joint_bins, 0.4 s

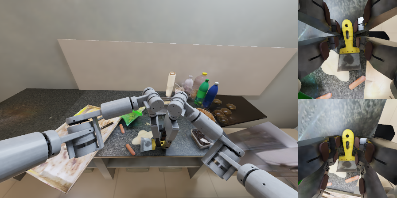R joints 150 -97 39 76 47 -112 -32, 492 -142 15, 0 8 -100, -100 -3 -1, 56. L joints -147 -115 161 -54 -51 85 19, 492 -102 33, -1 -21 -98, -100 3 1, 73. Torso joints 342. Base. Camera 61 1 760, 80 -2 -60, 0 -100 4

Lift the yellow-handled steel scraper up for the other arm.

127 128 128 128 128 128 128 142 128 128 128 128 128 128 128 193 128 128 128 128
